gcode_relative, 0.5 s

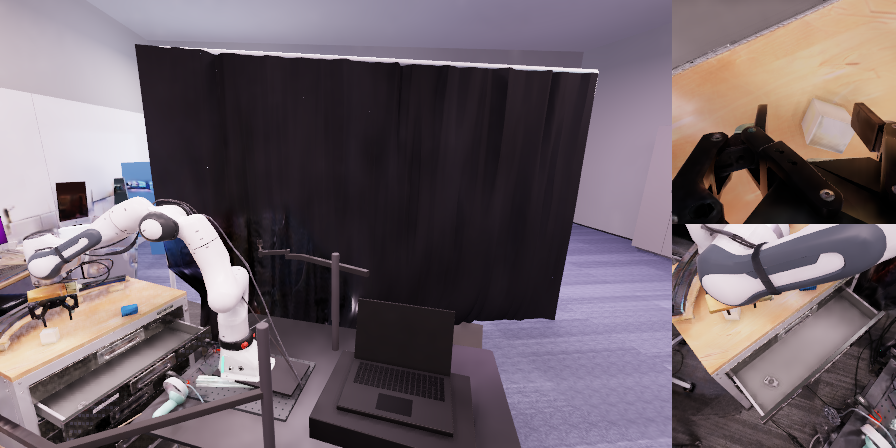R 626 224 95, 2 -3 -100, 47 88 -1, 68. Camera -738 932 755, 31 -92 -24, -95 -32 0

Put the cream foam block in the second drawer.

G91 G1 X27.4 Y-5.4 Z-0.9 A-0.1 B0.2 C-3.1 S71.2
